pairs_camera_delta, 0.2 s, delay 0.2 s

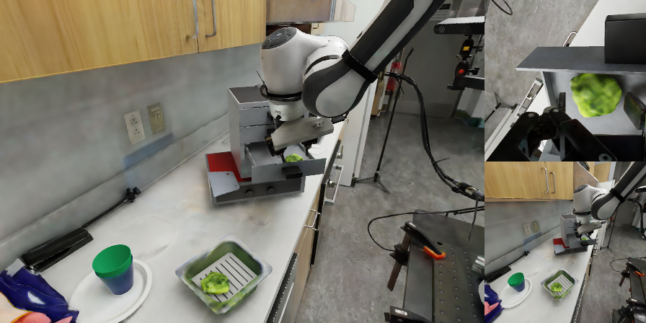R 152 -15 727, 25 64 73, -96 28 8, 65. Camera 545, -3 -88 -47

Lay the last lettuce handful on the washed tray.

position x=-28 y=-42 z=-48 rotation rx=-0.2 ry=+2.9 rz=+3.1 grip=+8
